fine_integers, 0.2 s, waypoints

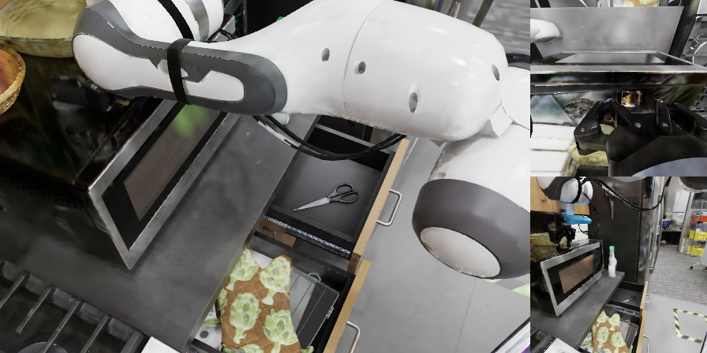R 741 268 328, 22 11 -97, -40 92 1, 66. Camera 144 437 964, 44 -34 -83, -61 -79 0
74096,26768,32820,-5904,28411,869,6575

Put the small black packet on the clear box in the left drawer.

74754,26955,32613,-5803,28200,700,6566
